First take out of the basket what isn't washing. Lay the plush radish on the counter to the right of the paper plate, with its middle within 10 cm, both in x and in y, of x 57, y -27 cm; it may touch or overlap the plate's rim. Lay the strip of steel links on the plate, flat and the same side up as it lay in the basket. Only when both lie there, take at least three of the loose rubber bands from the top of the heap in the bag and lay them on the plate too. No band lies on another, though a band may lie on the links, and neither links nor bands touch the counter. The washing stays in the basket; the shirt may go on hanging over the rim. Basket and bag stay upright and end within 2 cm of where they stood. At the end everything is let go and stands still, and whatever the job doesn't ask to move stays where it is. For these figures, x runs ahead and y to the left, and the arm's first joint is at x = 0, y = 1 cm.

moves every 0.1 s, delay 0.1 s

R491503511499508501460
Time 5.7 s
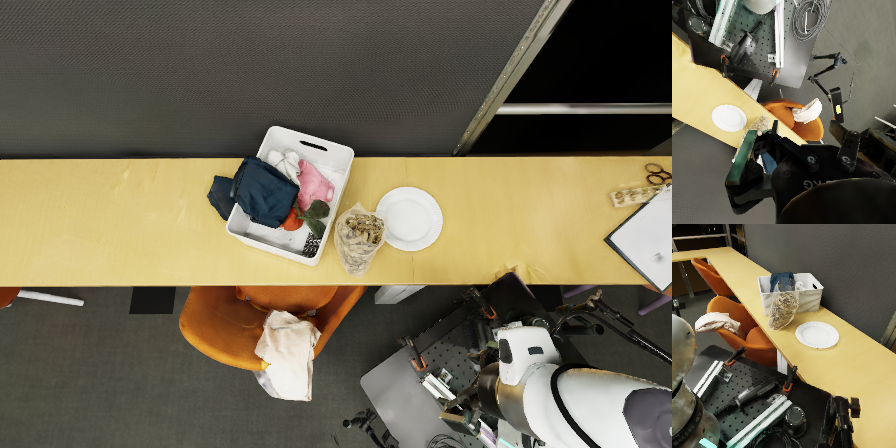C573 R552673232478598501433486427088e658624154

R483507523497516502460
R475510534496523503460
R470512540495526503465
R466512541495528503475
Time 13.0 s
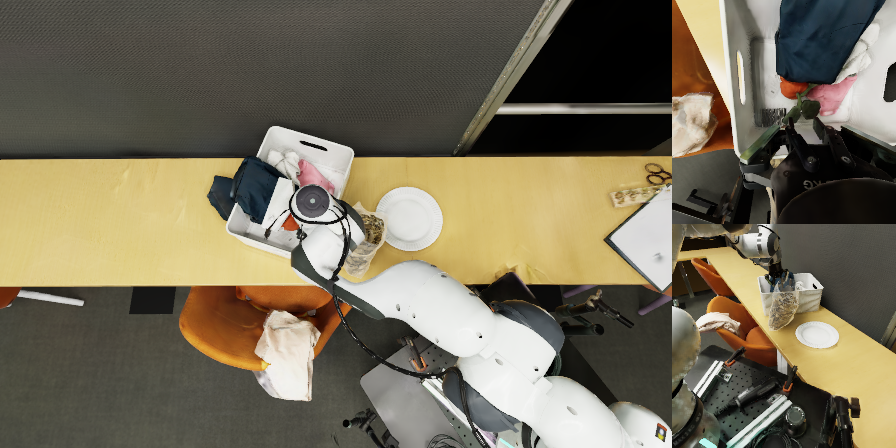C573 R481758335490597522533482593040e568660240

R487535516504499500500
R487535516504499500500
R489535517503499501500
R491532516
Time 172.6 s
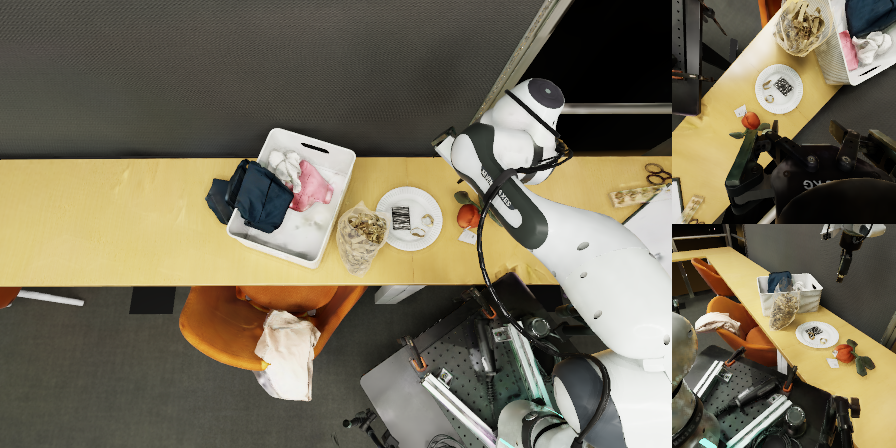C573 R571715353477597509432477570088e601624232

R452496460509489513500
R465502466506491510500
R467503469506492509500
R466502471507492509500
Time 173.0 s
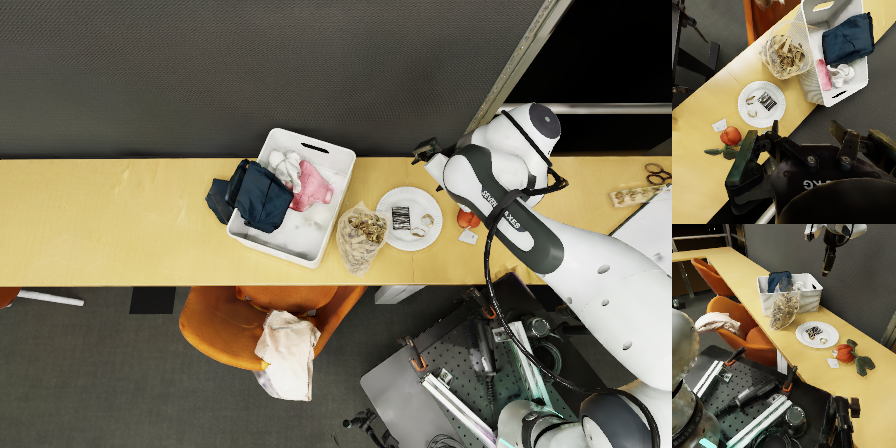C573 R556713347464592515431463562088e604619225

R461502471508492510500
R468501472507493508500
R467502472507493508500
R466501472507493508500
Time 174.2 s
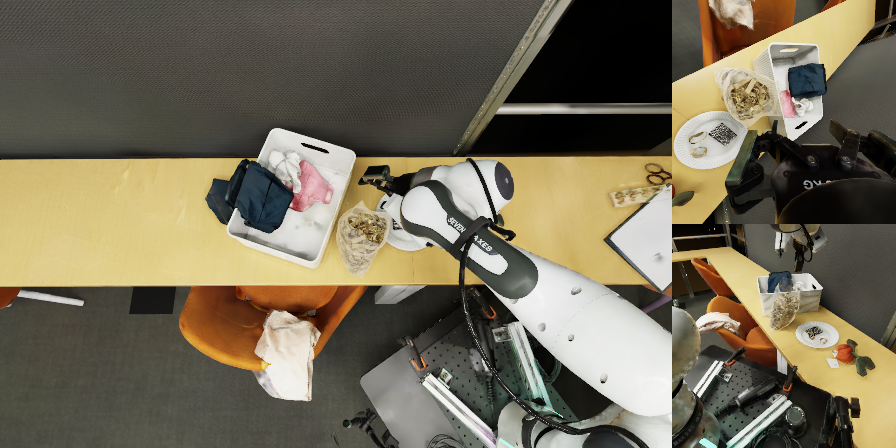C573 R521712336439575525437435543088e600618221

R488513485505495502500
R491514487505496501500
R493513488504496500500
R495511489504497500500
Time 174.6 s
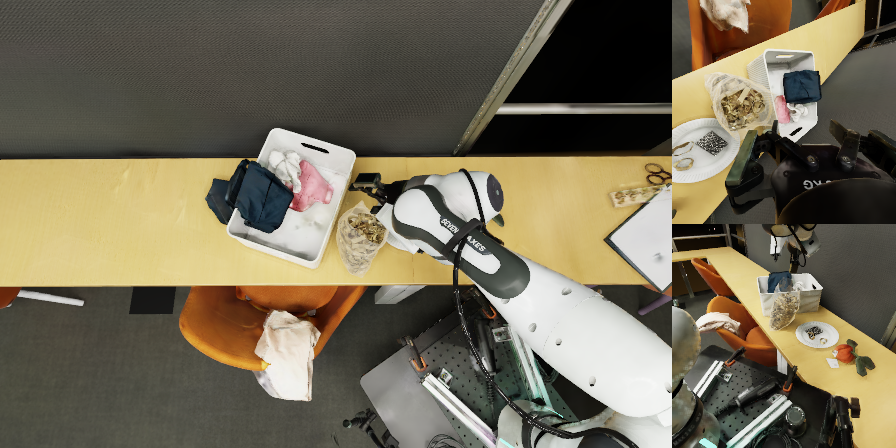C573 R516714333435572525439431539088e599619221

R496510490504497500500
R496509491504497500500
R496509491504497500500
R497508492504497500500
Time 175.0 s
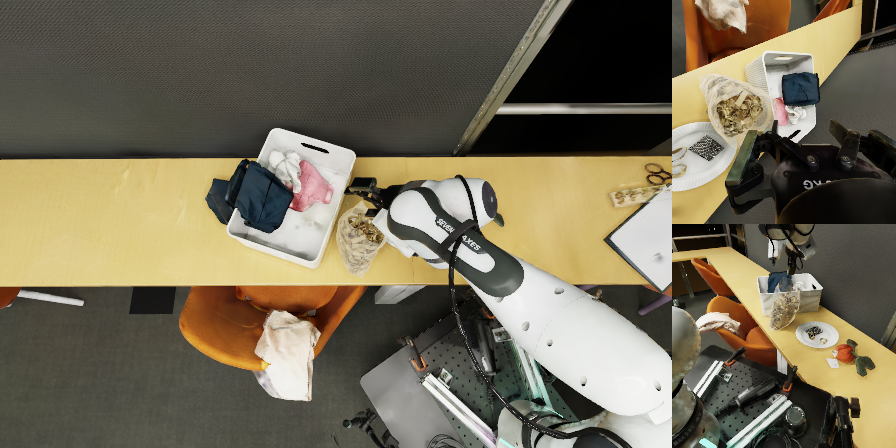C573 R513716332433570526440429537088e598619221

R500506493503497499500
R502505494503498499500
R503504495502498498500
R503504495502498498500
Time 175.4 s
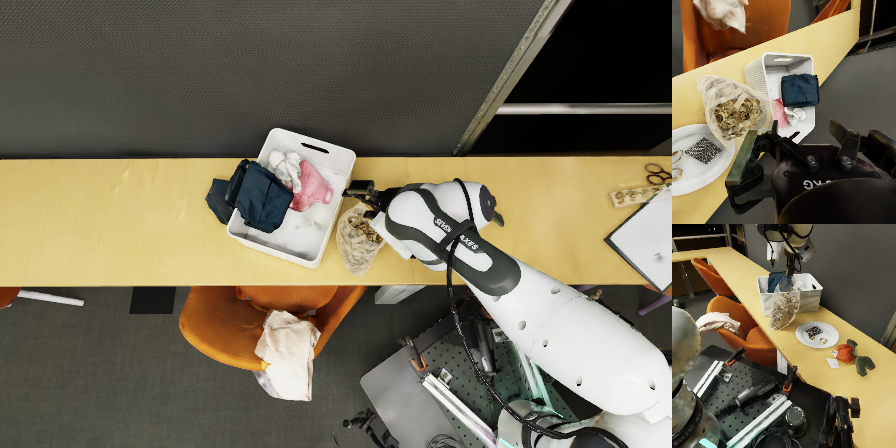C573 R511717331433569526440428536088e597620221

R503504495502498498500
R503504495502498498500
R504503495
R503502495
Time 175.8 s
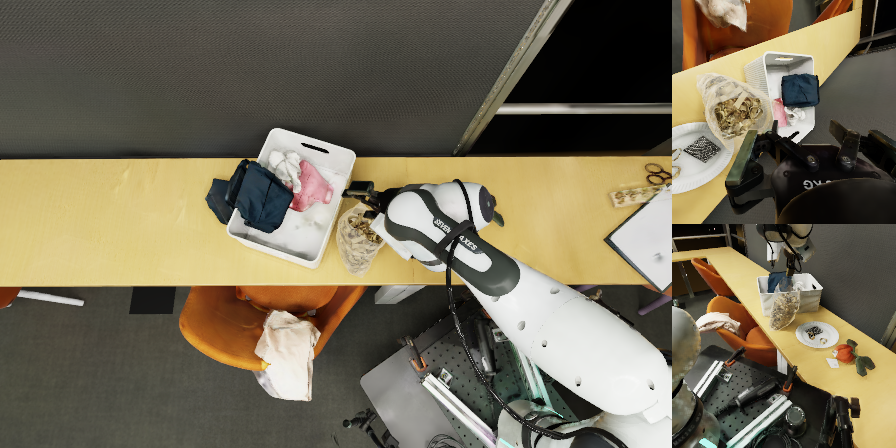C573 R511718331433569527439428534088e597620221

R503501496
R502499497
R501498497
R500497498
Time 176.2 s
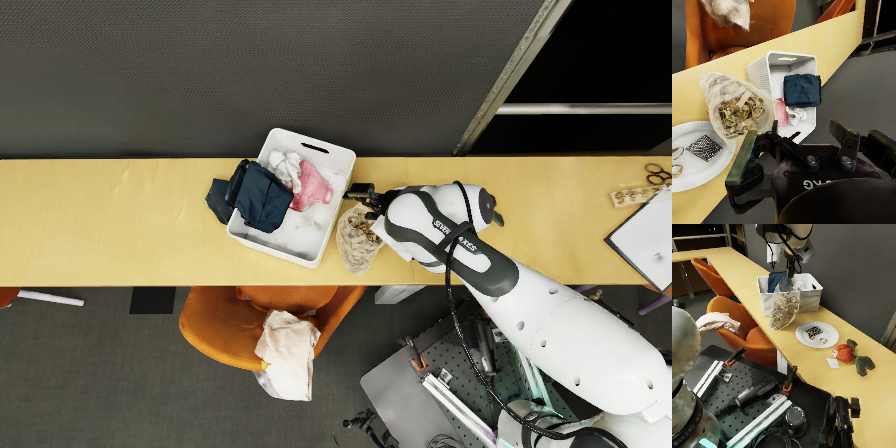C573 R512719330433570526438429533088e597620221

R500497498
R500497498
R500498498
hold
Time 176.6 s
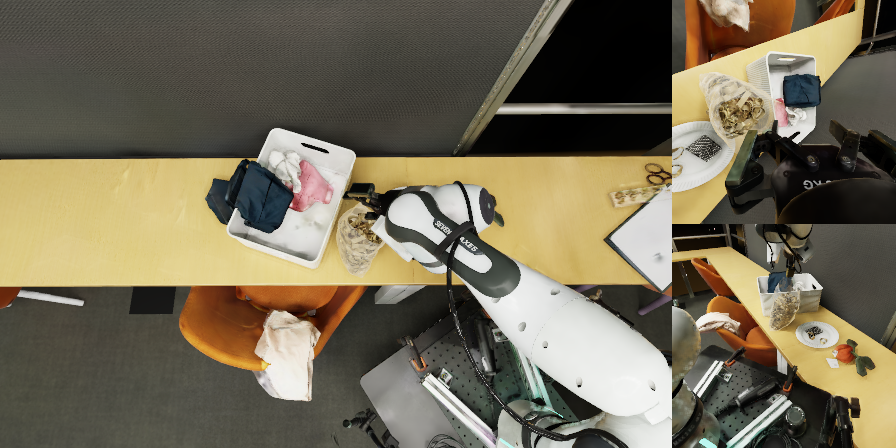C573 R512718330433570526439428533088e597619221

hold
hold
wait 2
R495512499500496501500
R490524497501492502500
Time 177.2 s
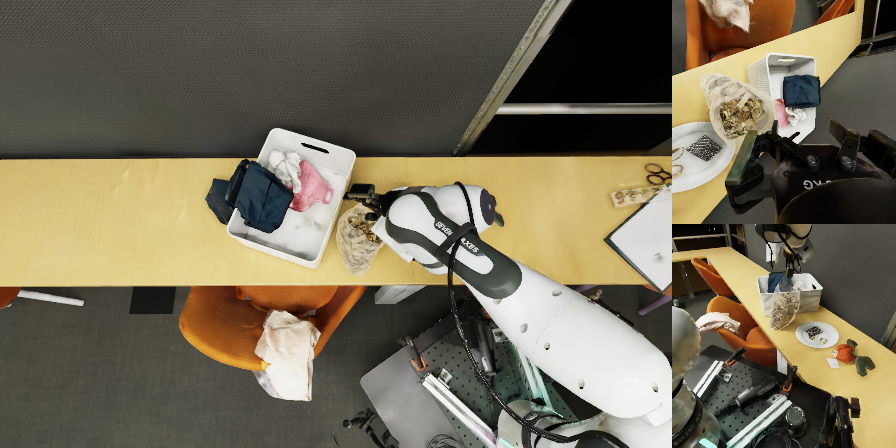C573 R512718330433570526438428533088e597619221

R484535496501488503500
R481543497500486503500
R479543501499486505500
R476539505499487506500
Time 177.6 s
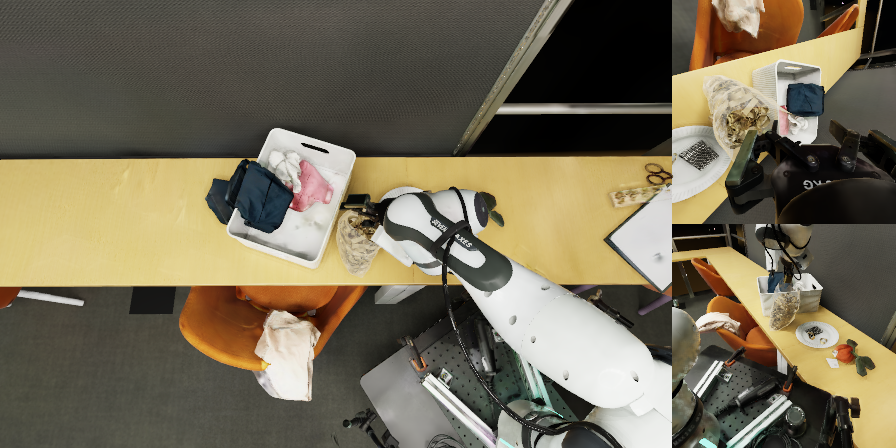C573 R510726325430569519436428526088e595621223

R475533508498488508500
R474529509497489509500
R475526509497490510500
R476524510497491510500
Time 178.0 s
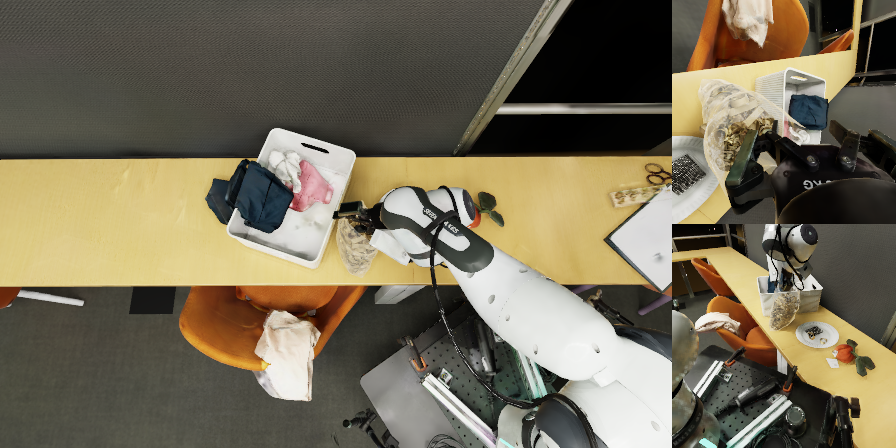C573 R505736324426566509436426520088e591627229

R481520510498494509500
R486517510498497508500
R489515509499498507500
R491513508499499507500
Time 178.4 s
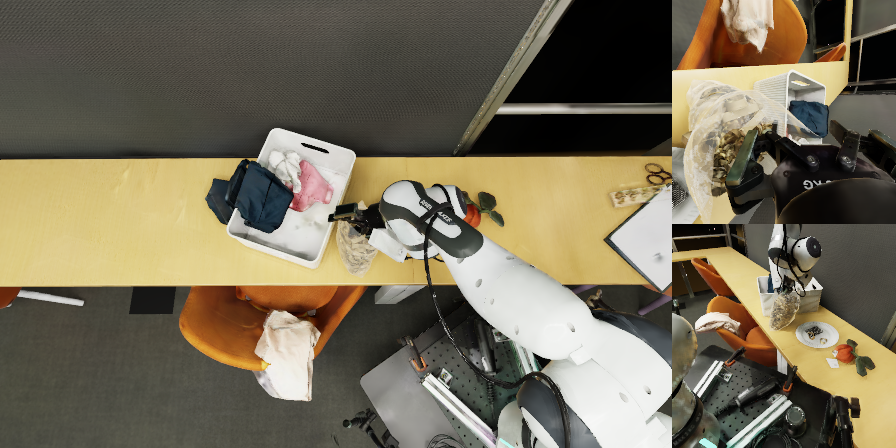C573 R501742324422562503439423518088e589632234

R492509512501504506500
R493506516503508504500
R495505519504511501500
R497505519505513499500
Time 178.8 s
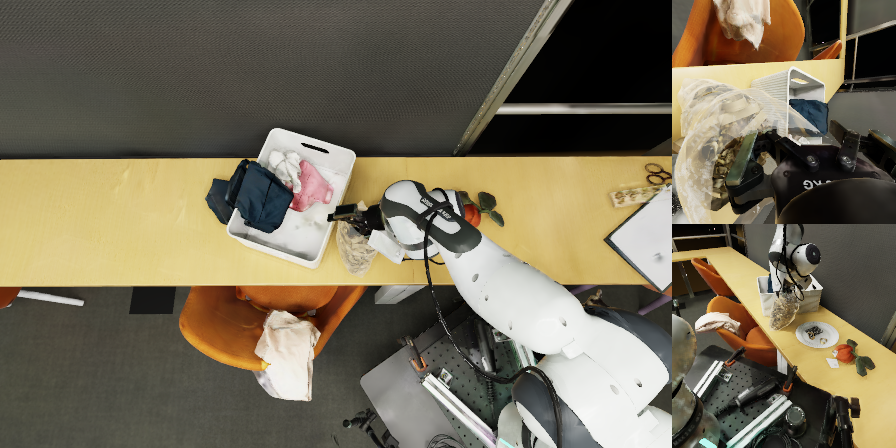C573 R501744326420560507442421519088e588633236

R499505517504513497500
R501505515503512495500
R503504515503512494500
R504503515502512494500
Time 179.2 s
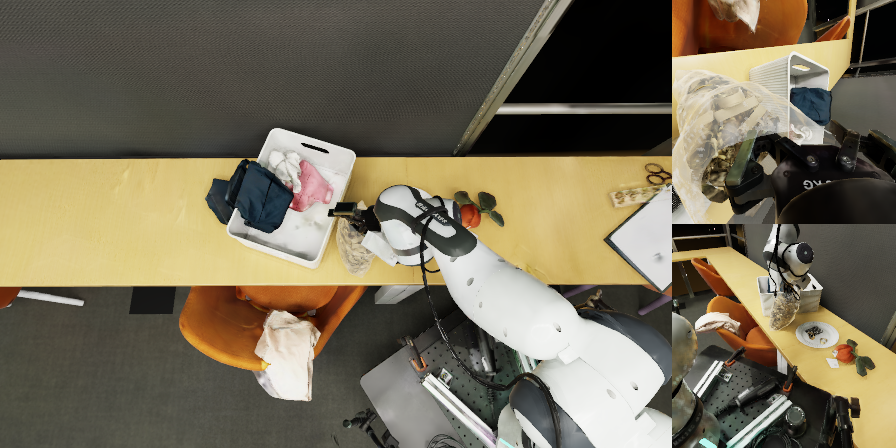C573 R501745329424562518441422522088e587633235

R502500516501514499500
R500498517500516503500
R499497518500517507500
R498497519501516507500
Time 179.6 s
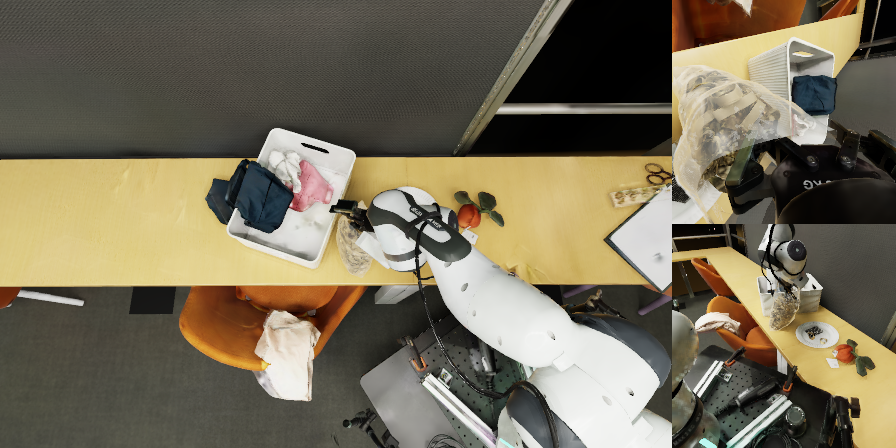C573 R503745332430565529442424529088e585633233

R500498520501517507500
R501500521500518506500
R502502521499518505500
R502503522498518505500
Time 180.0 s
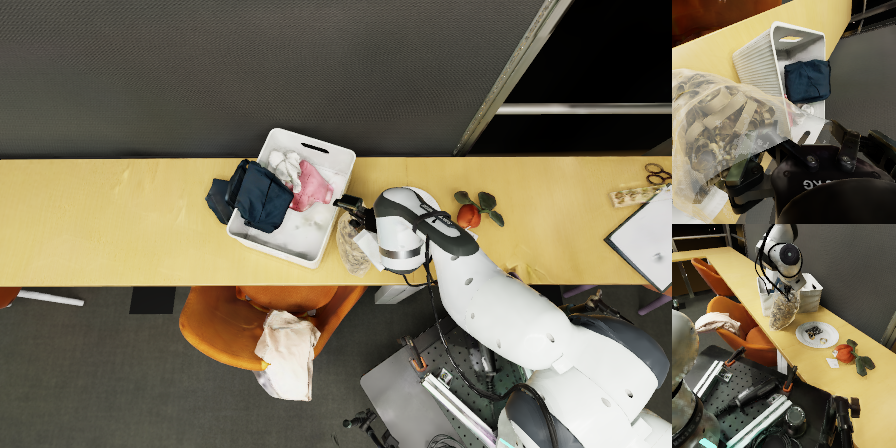C573 R505744336432560541453420538088e584633232

R503506519498516501500
R505508517498513497500
R506509515499511493500
R505509513498511492500
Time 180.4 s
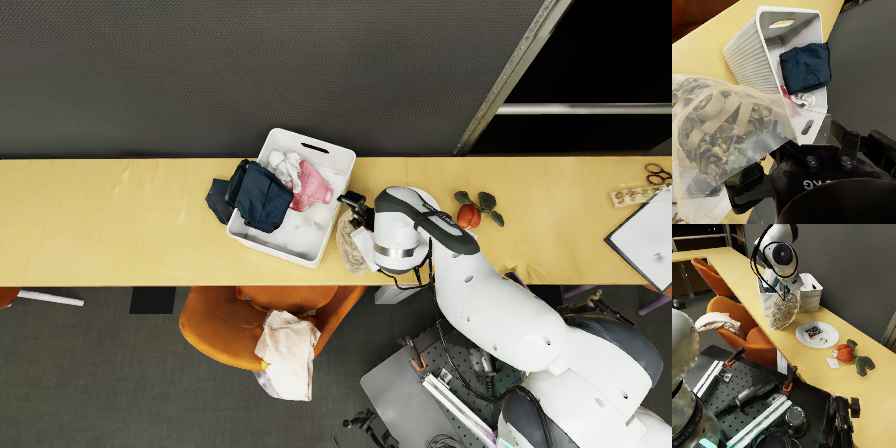C573 R507744338438561549459422546088e583634232

R505510512497510492500
R504511511496509492500
R504512510495506491500
R505513511495505492500
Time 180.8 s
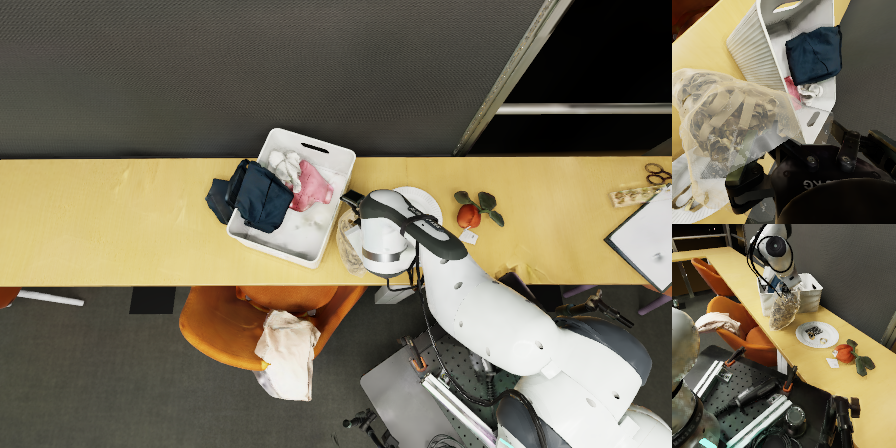C573 R510745338449568552455427552088e582635232

R505512512494504494500
R507512511494504495500
R509513507493503495500
R510515500492503494500
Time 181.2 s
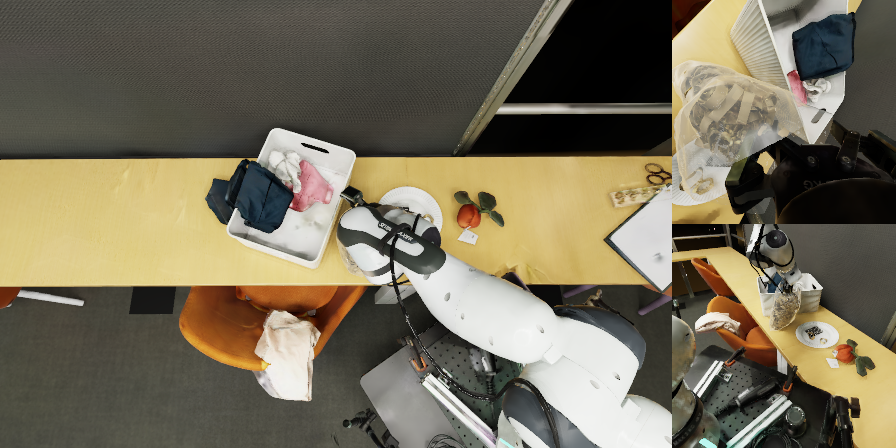C573 R511745341456574551450433555088e583636235

R507513496493503496500
R505511494494502498500
R503505495496501500500
R501500496497501502500
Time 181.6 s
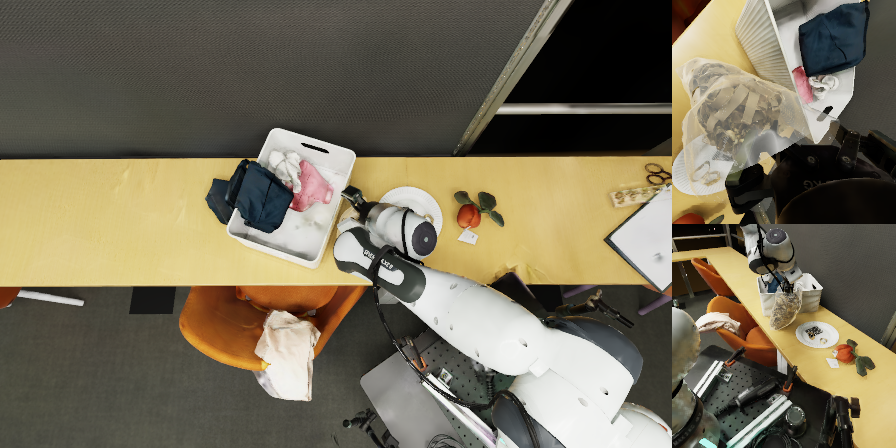C573 R512747341461577550448437558088e580636232

R499490494497497503500
R498481491497493505500
R497471487497488506500
R497464484497484507500
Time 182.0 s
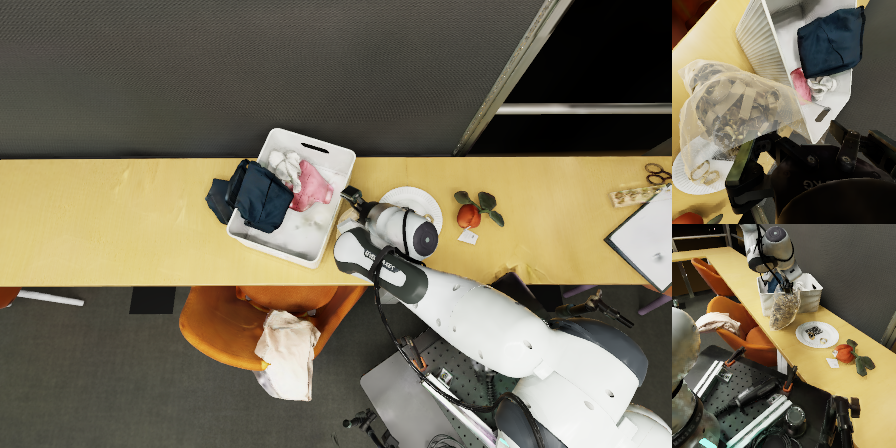C573 R512745340459577549447436556088e582634231

R501455481496482507500
R503449478496481506500
R506445475496481505500
R508445473496480504500
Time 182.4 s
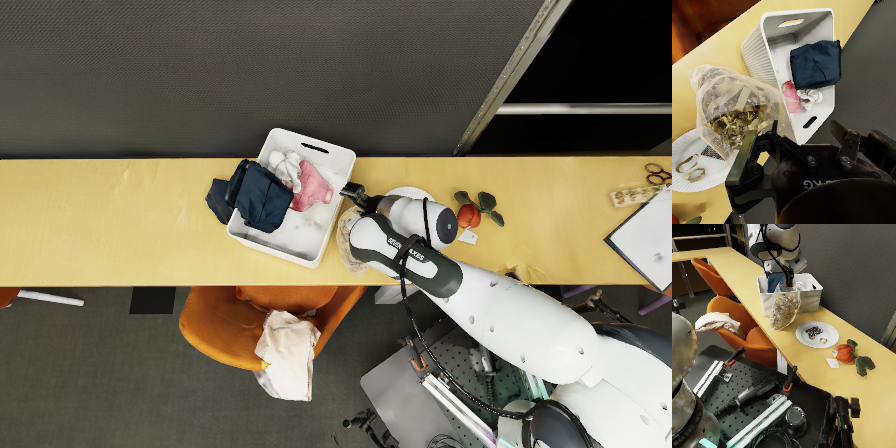C573 R511734338449575542443434549088e589628229

R508463478496485503500
R508480484497490502500
R507496490497495500500
R504505493497497499500
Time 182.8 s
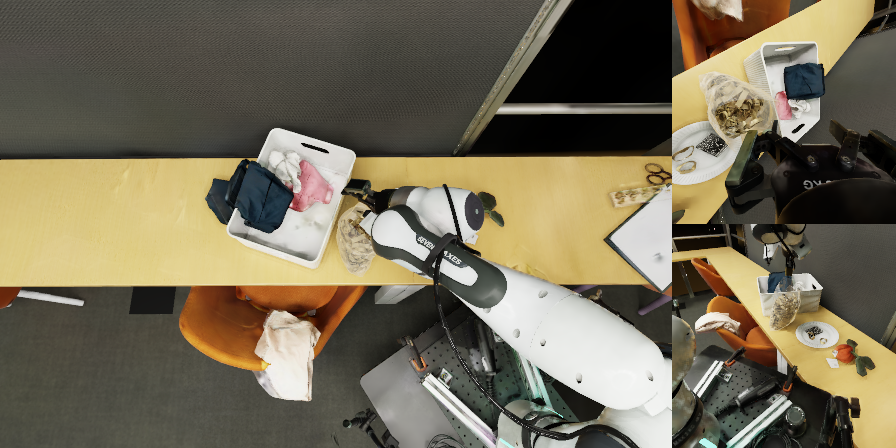C573 R512718332440573533440432541088e598620223

R502507496497497499500
R501506498497498500500
R501503500
R502501502
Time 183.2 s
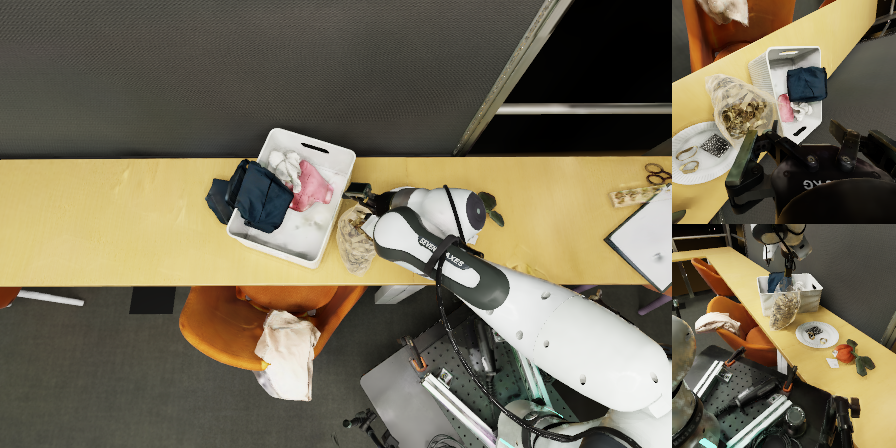C573 R512720331440574530438433541088e599619223

R501501502
R500500502
R499500502
R498499501
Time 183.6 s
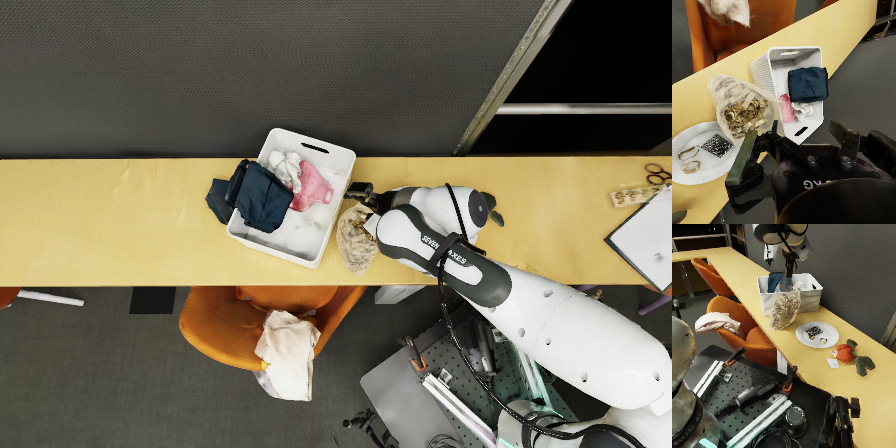C573 R513720331440574529438433541088e599619223

R498499501
R498499501
R498499501
R498499501
R498500501
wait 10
R502500501504493496500
R503500502506486493500
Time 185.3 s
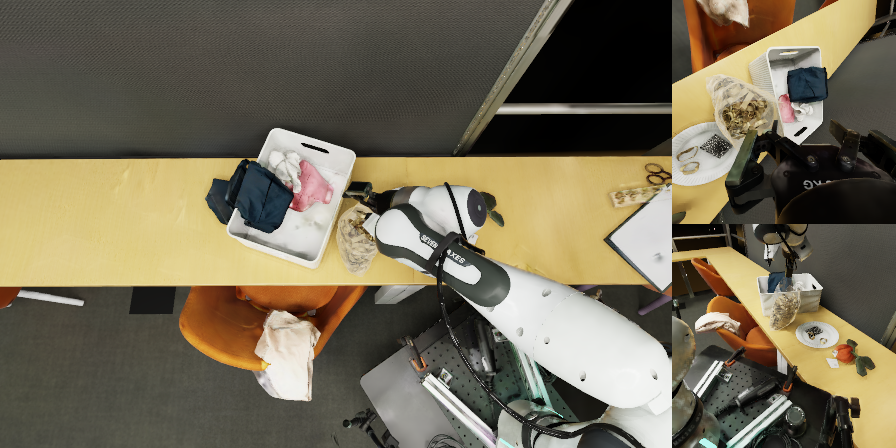C573 R512720331440574529438433541088e599620223

R505500503509481490500
R507500505510478489500
R509501506511476488500
R509502506511475488500
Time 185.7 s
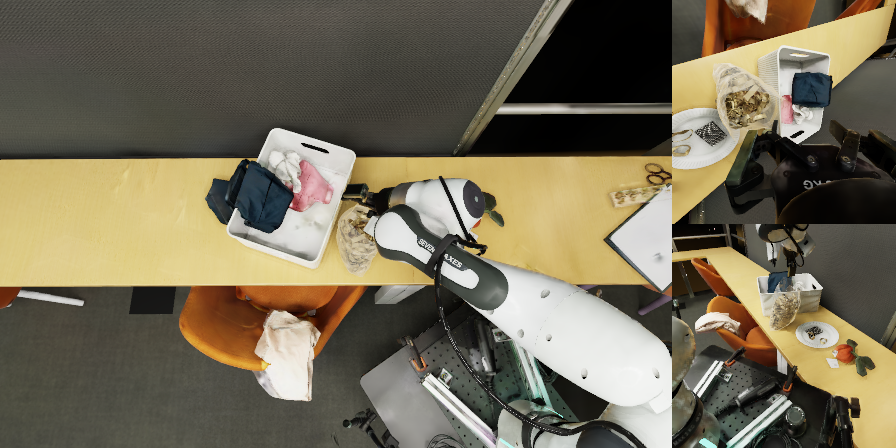C573 R513720331443578525426438525088e599620224

R508502507511475488500
R508502507511475488500
R508502507511475488500
R507502507511475488500
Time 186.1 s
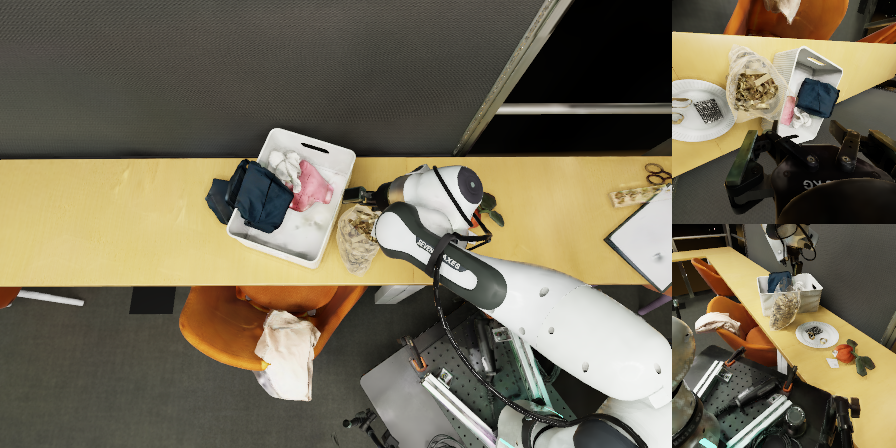C573 R514720332447582521417445504088e599620225

R507501507511475488500
R507501507511475488500
R508501507511474487500
R508501506511474487500
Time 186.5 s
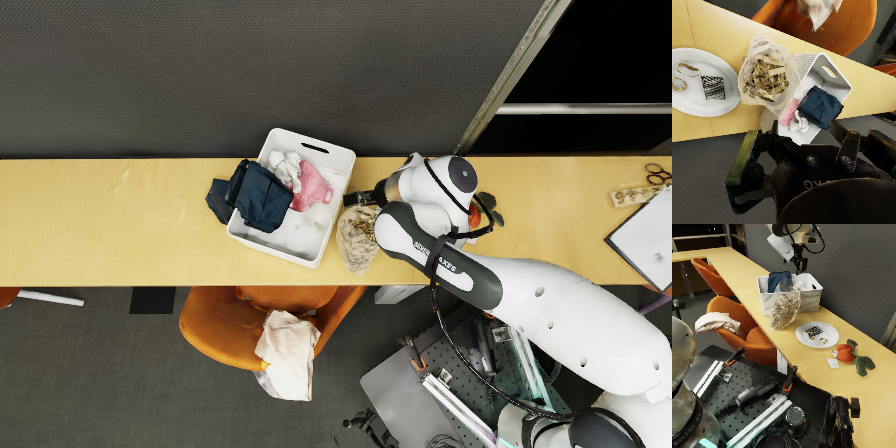C573 R516721333453586518412457479088e598621226

R507501506511474488500
R507502506510474488500
R506502506510474488500
R507502507510474487500
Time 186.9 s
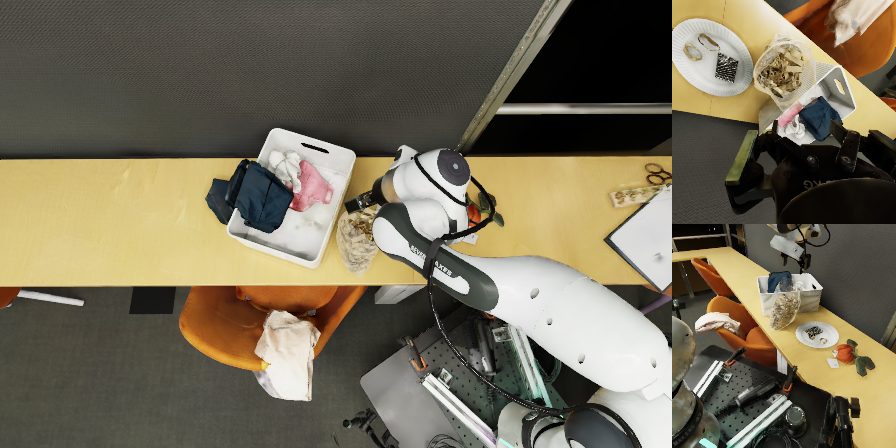C573 R518721334460590516416471454088e598622227

R506501507511474488500
R506501507511474488500
R506501506511474488500
R505501505510474487500
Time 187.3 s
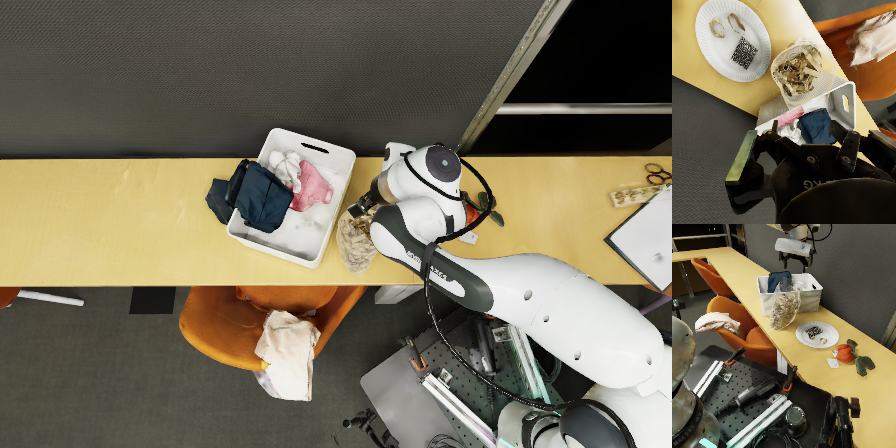C573 R520722336469594517428489431088e597623228

R505501505510474487500
R504501505510474487500
R505501505511474487500
R505501505511474487500
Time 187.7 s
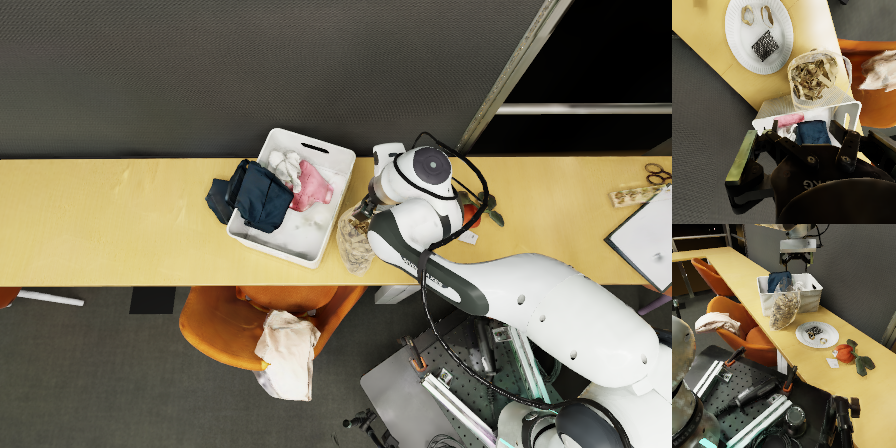C573 R521723337477595520446505416088e596623228

R505501505511474487500
R504500506511474488500
R503515505508481492500
R501527504505487495500
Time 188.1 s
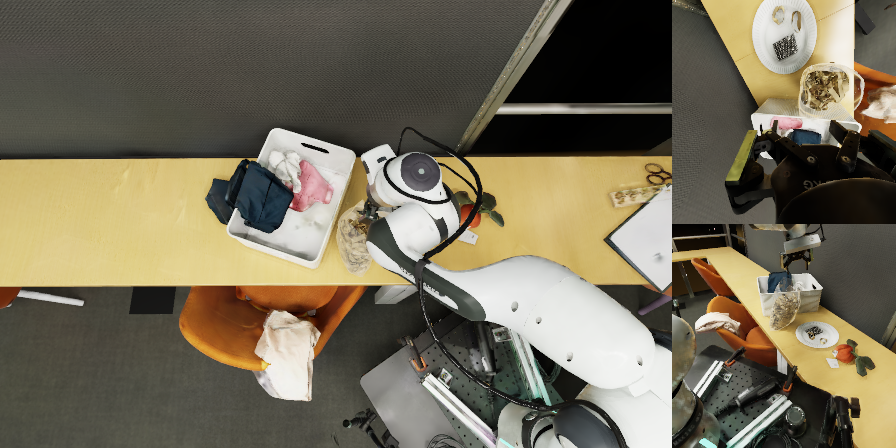C573 R523724338484596524468518407088e595624228

R501535503503493498500
R501529503503495499500
R500524502503496500500
R500518501503496500500
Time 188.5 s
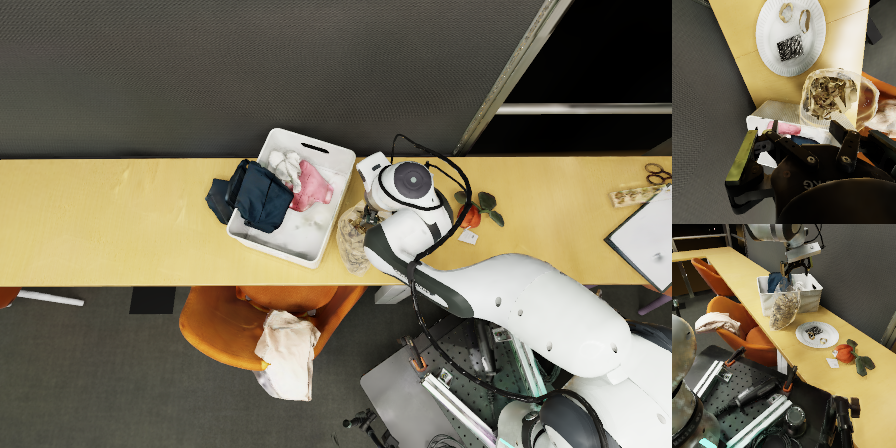C573 R523733338486596525474521406088e593626231

R500515500502496501500
R500514500502497501500
R500512500502497501500
R500510499502497501500
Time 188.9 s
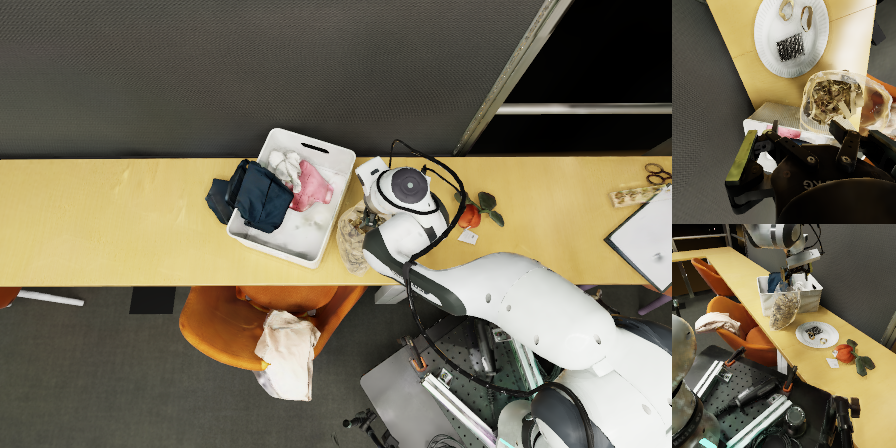C573 R523738339486596525475521406088e591628232

R500509499502497501500
R499508499501497501500
R499508499501497501500
R499506499501497502500
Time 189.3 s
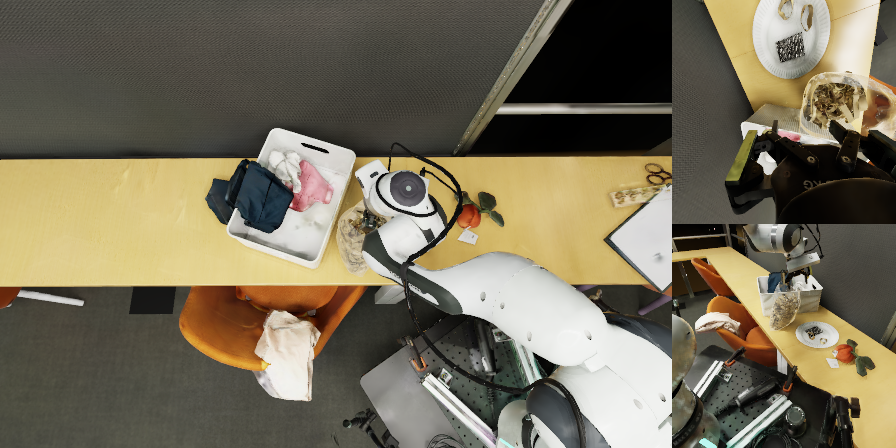C573 R524742339487596525475521406088e590630233

R498503500502497502500
R498501499502497502500
R499499499501497502500
R499499498501497502500
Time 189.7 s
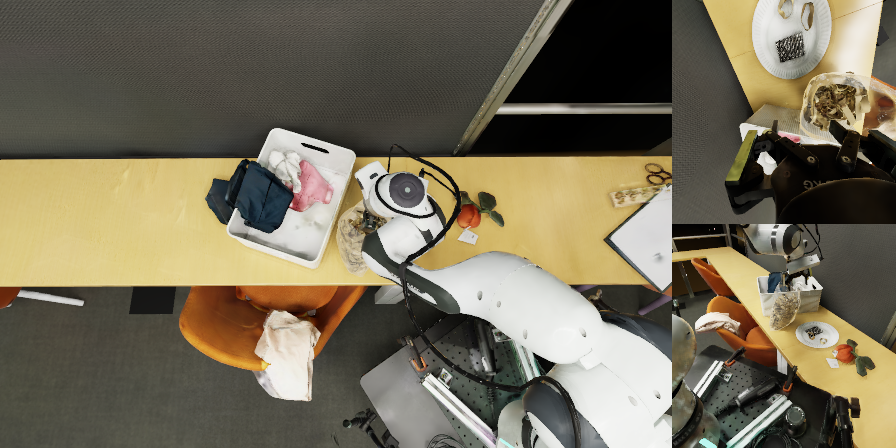C573 R523743339487596526475522406088e590630234

R499499498501497502500
R499499498
R500499497
R500498497
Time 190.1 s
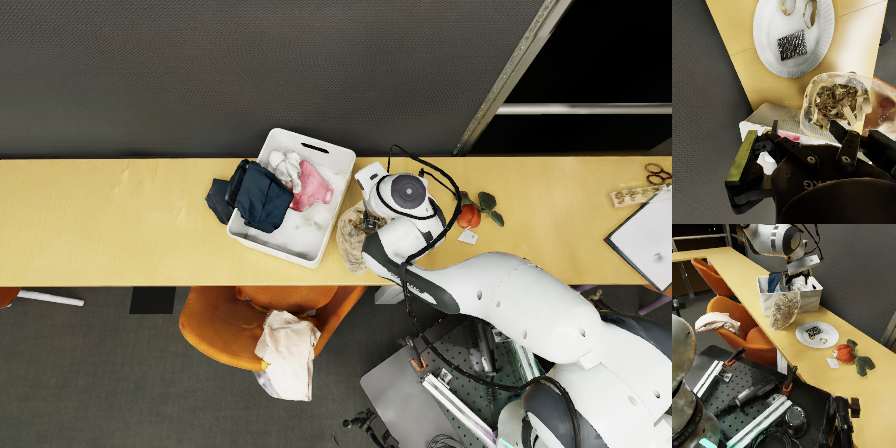C573 R523743339486595526477523405088e590630234

R500497498
R501497498
R501497498
R501498499
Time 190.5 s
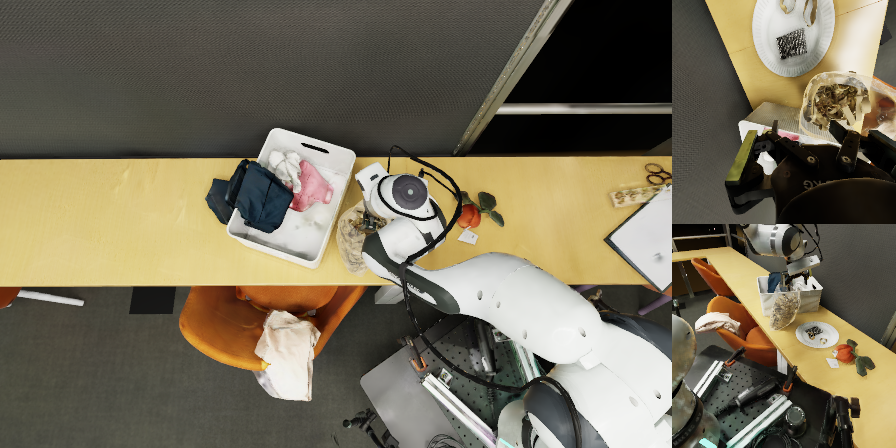C573 R523743339485595526477522405088e590630233

hold
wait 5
R500510501502500500500
R500519503503500501500
R500525505506499503500
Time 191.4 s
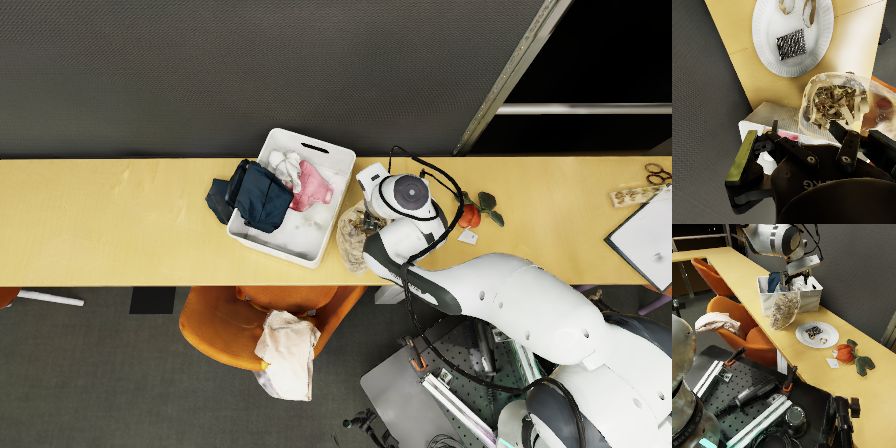C573 R523743339484595526477522405088e590630233

R499529507508498504500
R498527508510497503500
R497523509511497503500
R496517509513497501500
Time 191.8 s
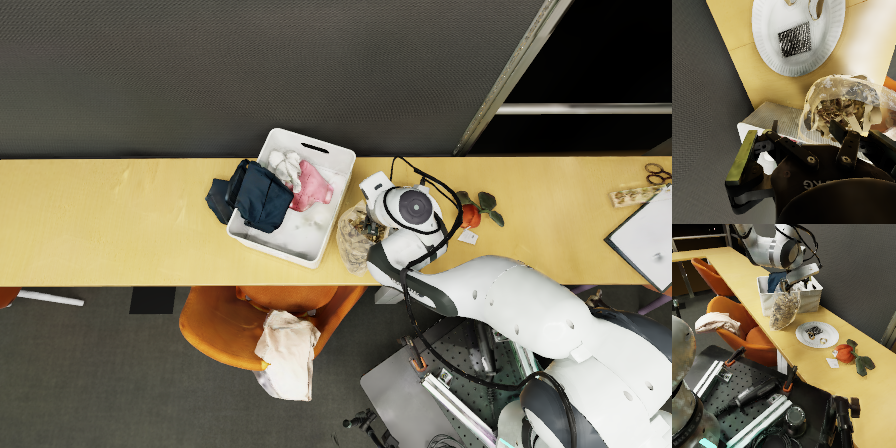C573 R524749339481593532478528407088e590631235

R496513508514497500500
R496510507516497497500
R497507507518498496500
R496505506514500496500
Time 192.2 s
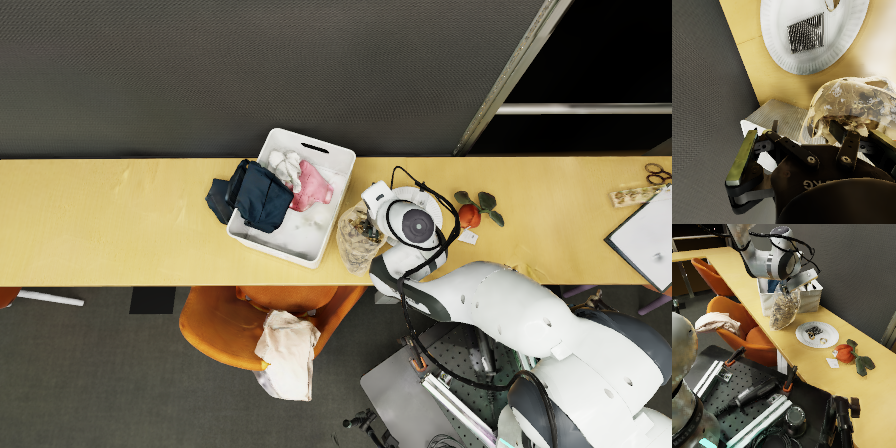C573 R524753341479587544480540411088e586634234

R495504504509500498500
R496501506509501498500
R498497510512502498500
R501497511513504498500
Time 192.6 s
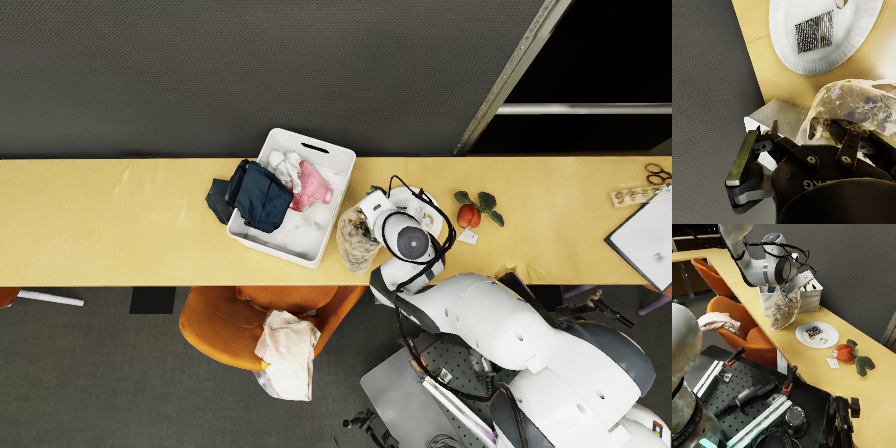C573 R524754342481583552481549415088e579636230

R499498509513505498500
R496499507509504499500
R494499506507503500500
R493498506505502500500
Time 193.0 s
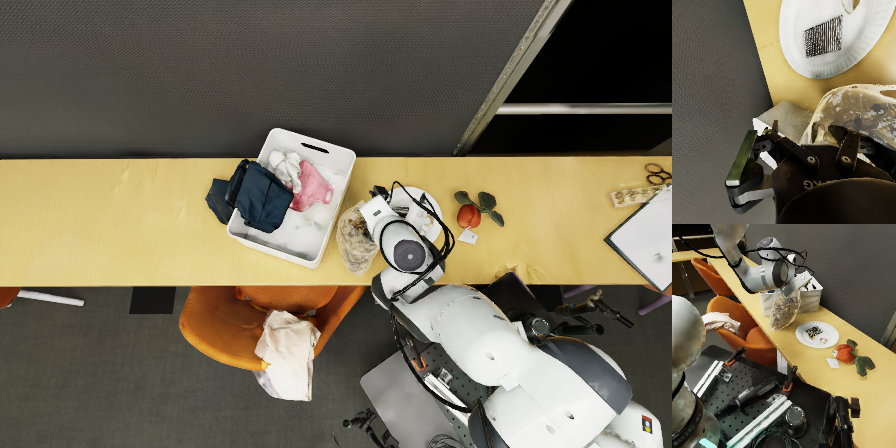C573 R525754343485579560479557420088e573639226

R494498506504501500500
R495497505503503501500
R496495505502505502500
R496494504501506502500
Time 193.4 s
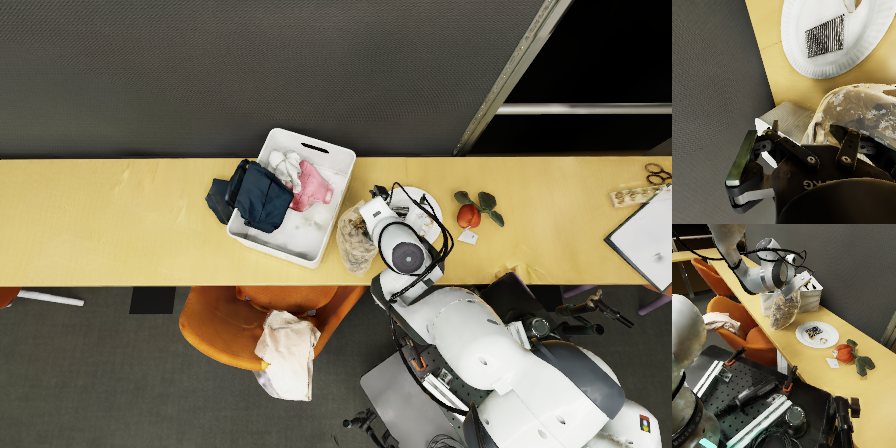C573 R526753344486578561478558422088e571640224

R496493503499506502500
R497493503496506501500
R497493503494506501500
R497491503492506502500
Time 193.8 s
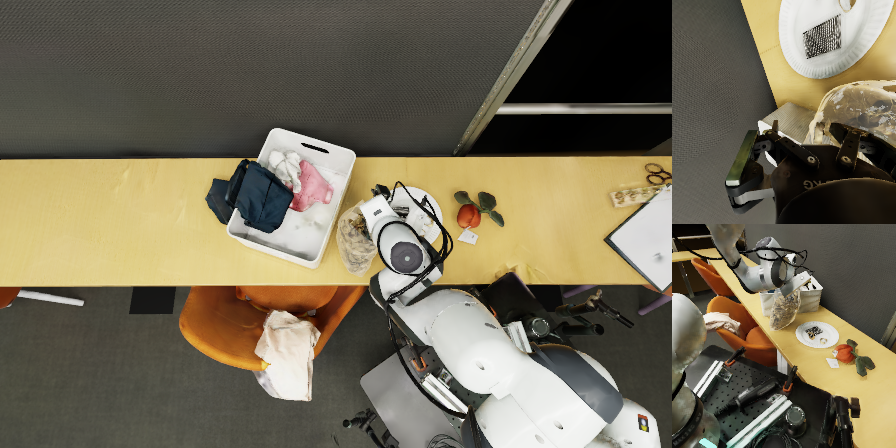C573 R526752344487578561472557422088e570640223

R497488502491506503500
R496489502493504503500
R495490502495502502500
R495491501497501502500
